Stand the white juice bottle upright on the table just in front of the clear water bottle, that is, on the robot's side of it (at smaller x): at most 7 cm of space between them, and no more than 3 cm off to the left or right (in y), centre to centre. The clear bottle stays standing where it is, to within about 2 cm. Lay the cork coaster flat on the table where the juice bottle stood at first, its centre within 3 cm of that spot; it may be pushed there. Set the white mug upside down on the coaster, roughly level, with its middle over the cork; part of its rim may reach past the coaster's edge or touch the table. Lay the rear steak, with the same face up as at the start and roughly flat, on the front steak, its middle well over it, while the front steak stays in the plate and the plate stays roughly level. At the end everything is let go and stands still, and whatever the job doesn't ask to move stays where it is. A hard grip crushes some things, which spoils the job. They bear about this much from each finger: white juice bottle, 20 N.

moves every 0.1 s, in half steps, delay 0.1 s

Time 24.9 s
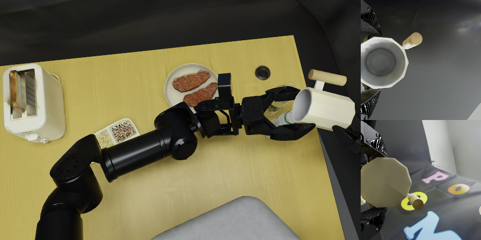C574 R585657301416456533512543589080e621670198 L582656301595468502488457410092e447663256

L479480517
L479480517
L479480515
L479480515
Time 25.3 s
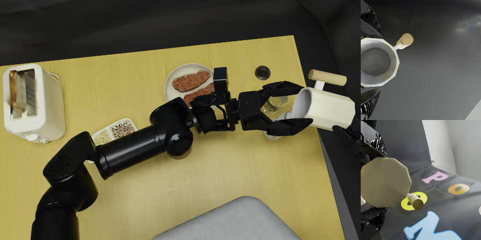C574 R585657301416456533512543589080e621670198 L579652303595468502487458410092e444661257

L479480515
L486488510
L486486510
L484484512
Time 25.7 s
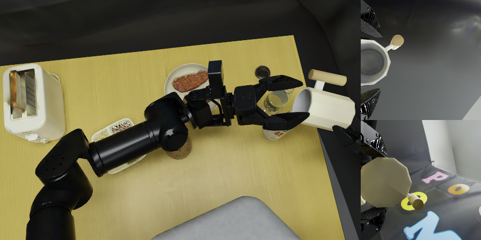C574 R585657301416456533512543589080e621670198 L576648305595468502488458410092e441659258

L479478517
L479480515
L477480515
L479480515
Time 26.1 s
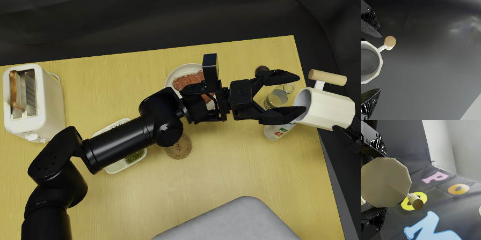C574 R585657301416456533512543589080e621670198 L572645308595468502487458410092e439657259

L479478515
L486486510
L493496505
hold
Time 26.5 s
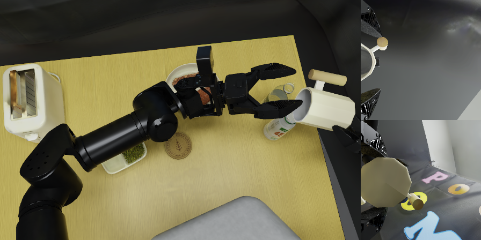C574 R585657301416456533512543589080e621670198 L570641310595468502488458410092e436655259

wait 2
L496522499499498506500e490500496
L489576490500496522500e474504488
L473648479501496545500e454508474
L444712473498492562500e435512461
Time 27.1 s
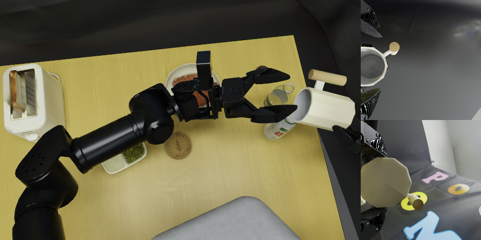C574 R585657301416456533512543589080e621670198 L568652308598480503494457410092e433655257

L404758468500488577500e423510449
L361778459503486584500e417506438
L318772458506484588500e416502432
L288750455508484586500e420496428
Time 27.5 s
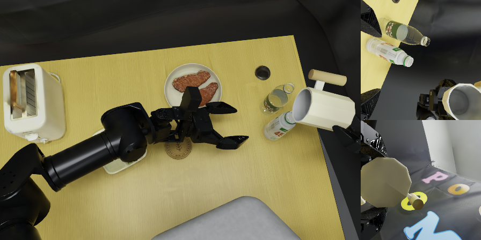C574 R585657301416456533512543589080e621670198 L550698303595528511522463410092e420657249

L278702458511486579500e430490432
L292652460511488569500e443486440
L335600469508492552500e459488455
L400552480505496531500e476492472
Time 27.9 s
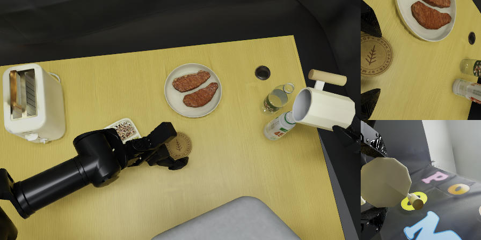C574 R585657301416456533512543589080e621670198 L502745295558577526547494412092e405655235

L463518492502498511500e490498488
L494502497
hold
hold
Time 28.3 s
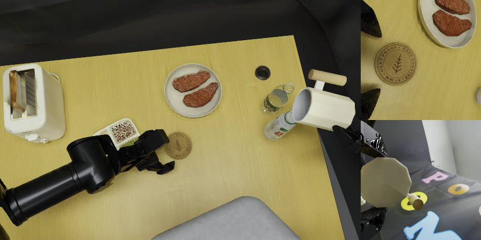C574 R585657301416456533512543589080e621670198 L493749294550582528548500412092e403654232

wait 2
L504510499
L506518501
L510524502
L510524502
L512522502
